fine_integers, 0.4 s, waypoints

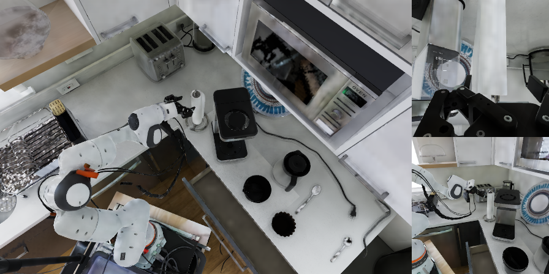R 639 27 460, 77 -33 -54, 39 92 -1, 86. Camera 59 -294 1513, 38 15 -91, 36 -93 0
63937,2661,45976,4187,21133,-2445,8620

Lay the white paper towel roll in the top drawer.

69236,304,42078,4269,21174,-2380,8587
